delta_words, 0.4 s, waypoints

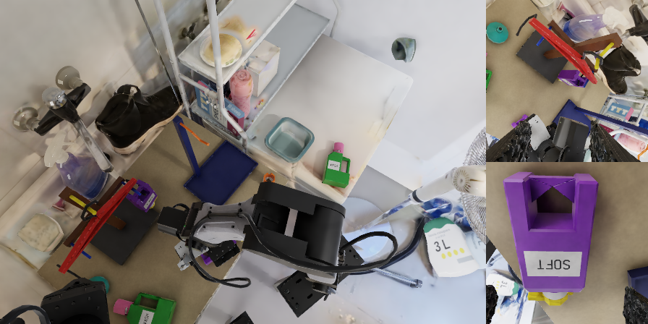R -65 844 139, 7 99 8, -56 -3 83, 86. L -227 479 -3, -44 77 46, -5 -54 84, 42. Camera 987, 0 92 39, 100 0 0

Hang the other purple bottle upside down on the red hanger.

R right 10 near 2 tipright 2 open 1 L right 0 open 1
